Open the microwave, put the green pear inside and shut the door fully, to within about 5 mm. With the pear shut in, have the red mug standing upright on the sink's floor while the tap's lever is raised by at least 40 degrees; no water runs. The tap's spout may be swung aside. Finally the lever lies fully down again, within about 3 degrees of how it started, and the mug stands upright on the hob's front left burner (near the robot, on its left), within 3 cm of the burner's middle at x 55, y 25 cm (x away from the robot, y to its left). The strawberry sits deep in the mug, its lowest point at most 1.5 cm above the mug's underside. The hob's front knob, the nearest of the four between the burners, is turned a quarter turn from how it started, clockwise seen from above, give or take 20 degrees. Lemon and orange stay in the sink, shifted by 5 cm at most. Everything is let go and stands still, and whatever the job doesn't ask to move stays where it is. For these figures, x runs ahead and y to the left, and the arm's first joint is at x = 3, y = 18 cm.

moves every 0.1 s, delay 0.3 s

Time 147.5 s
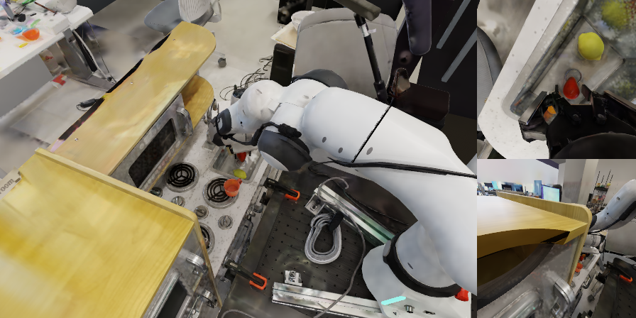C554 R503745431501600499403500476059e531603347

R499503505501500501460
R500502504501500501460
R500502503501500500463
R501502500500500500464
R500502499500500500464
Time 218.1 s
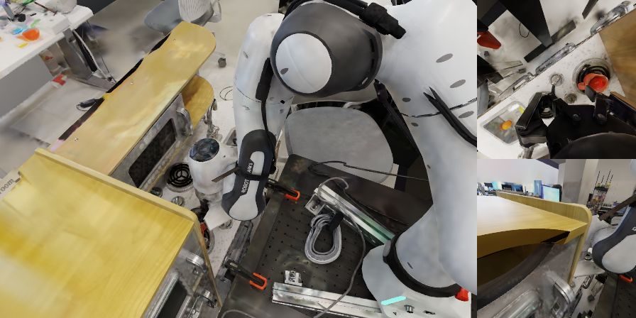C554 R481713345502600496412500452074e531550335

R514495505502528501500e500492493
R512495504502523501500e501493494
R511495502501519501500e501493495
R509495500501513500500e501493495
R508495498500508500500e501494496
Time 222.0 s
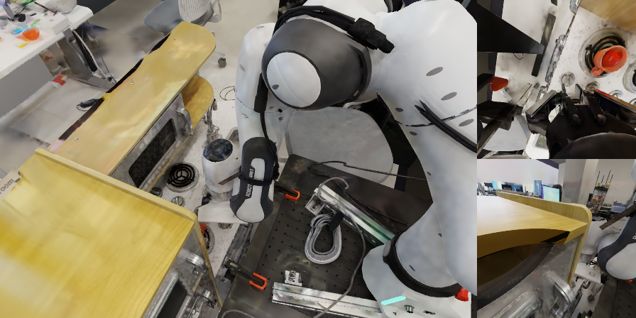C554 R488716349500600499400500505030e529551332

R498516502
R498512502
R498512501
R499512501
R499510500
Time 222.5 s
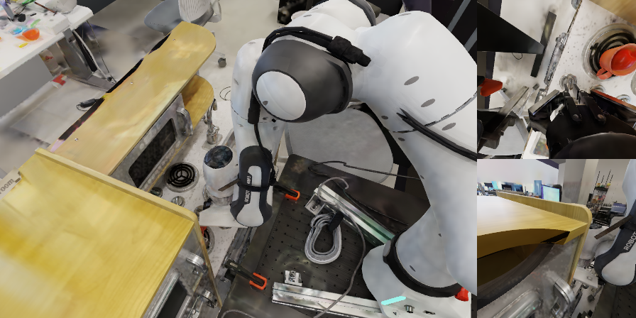C554 R488723349501600499400501504019e526557333

R500510500
R500510500
R500508501
R499506501
R499504501
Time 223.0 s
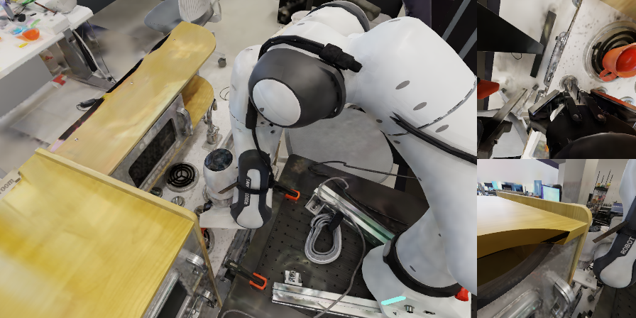C554 R488726349501600499400501504019e525560333

R499503501
R499503500
R500503500
R500503500
R500503500
hold
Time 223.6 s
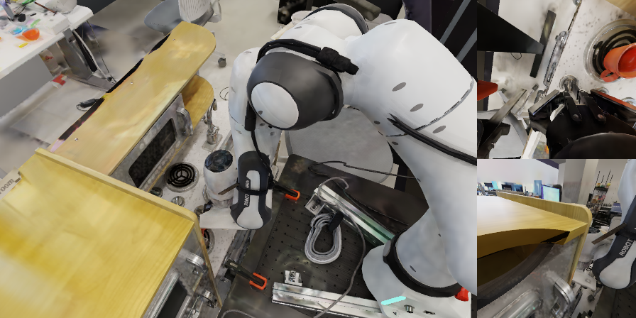C554 R487727349500600499400500504019e524561333

hold
hold
hold
hold
R500499500499508501500
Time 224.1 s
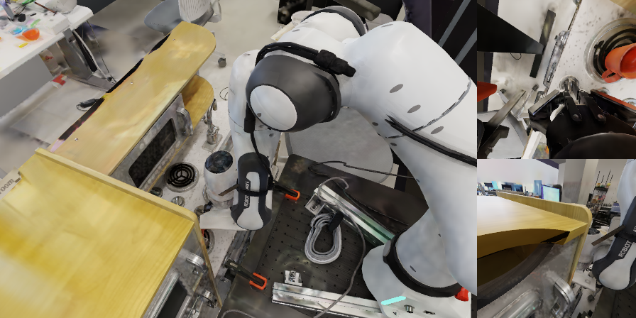C554 R487728349500600499400500505019e524562333

R501499500497516502500
R501499499497530501500
R502499497497541501500
R502499495497550500500
R502499494497555500500
R501499493497558499500
R501499491497559499500
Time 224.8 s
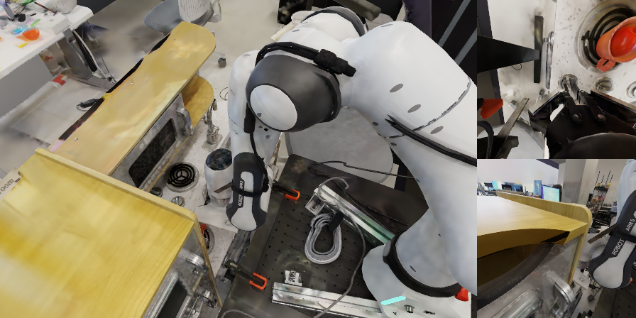C554 R487728351499600499405499530019e524562333

R499499491497559499500
R498499492497559499500
R497499492497557499500
R496499493497554499500
R495498494498544499500
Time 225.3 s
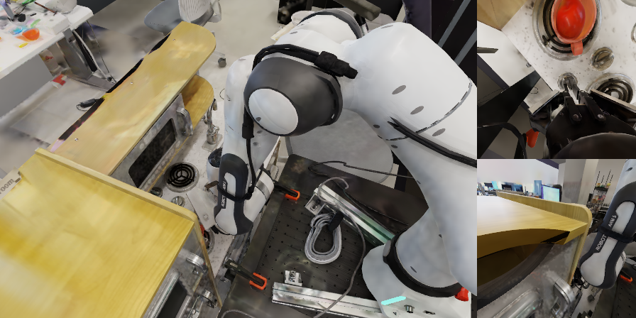C554 R488728351498600498457501590019e523562331

R495498495498534499500
R496499496497521499500
R497499496497511499500
R499499497497505499500
R499499496497503499500
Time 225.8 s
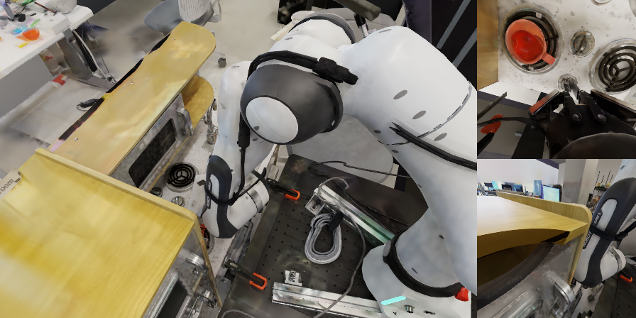C554 R488728350498600499515501599019e521561328

R499490496497497499500
R499481496498492499500
R499462497498491500500
R500443498498492500500
R500427502498493499531
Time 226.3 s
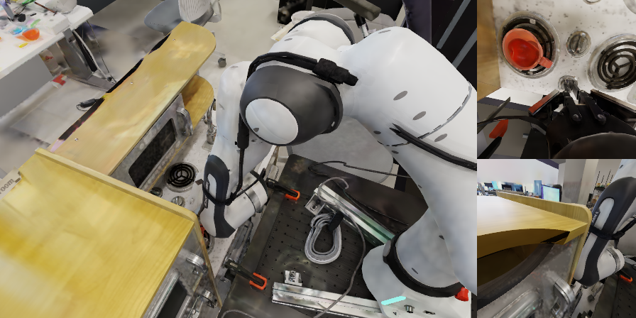C554 R487728350498600499521501598019e521560327

R500417505498494498531
R501421505498495498540
R503429504498495498538
R509451499499496498529
R513471496499496498519
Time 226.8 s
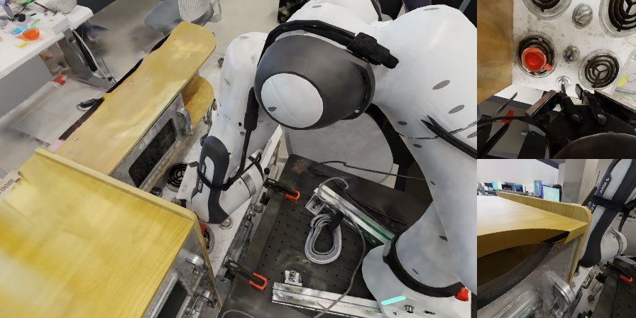C554 R483711354497600498518502598036e525549324

R515485494499496498510
R514493494499496497500
R512494495499496498500
R510493496499497498500
R508492497
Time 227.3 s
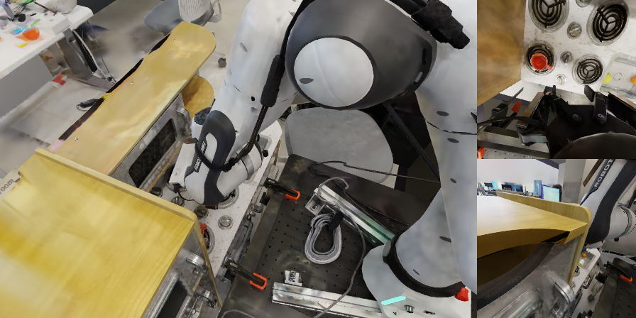C554 R481698355496600498517503599070e531538319

R505492498
R503494499
R501497499
hold
hold
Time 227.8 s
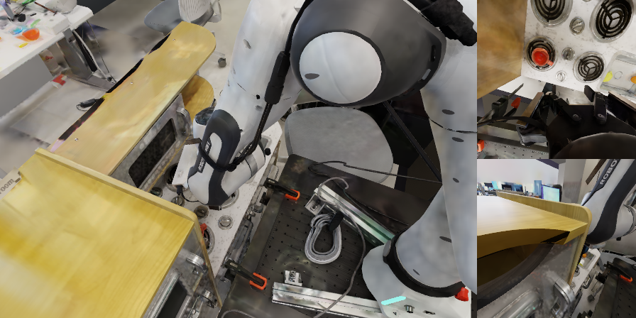C554 R484697354499600497514503599070e532537319

R499503501
R499502501
R499502501
R499502501
R498502500
R498502500
R498502500
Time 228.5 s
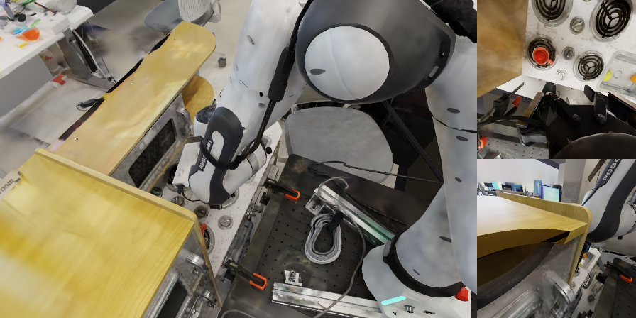C554 R484696354499600497514503599070e533536319

R498502500
R498502500
R498502500
R498502501
R499502501
R499502501
R499502501
R498501501
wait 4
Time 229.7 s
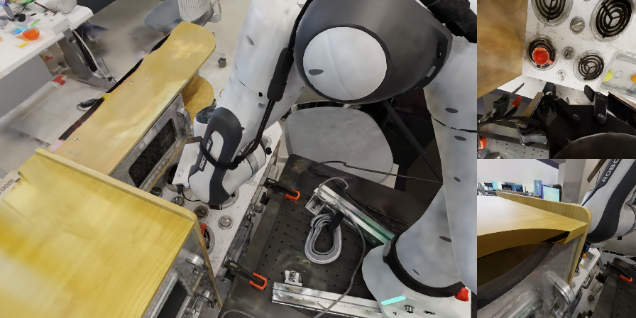C554 R484696354499600497514504599070e533536319

hold
hold
hold
hold
hold
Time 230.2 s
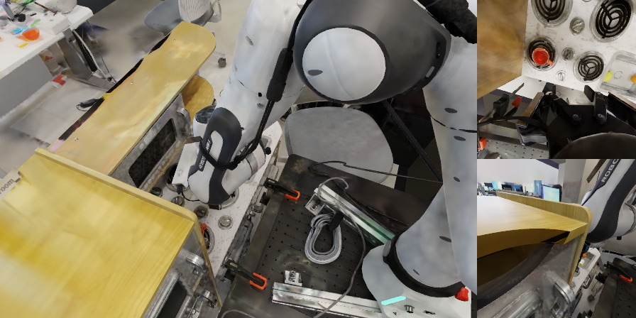C554 R484696354498600497514504599070e533536319

done
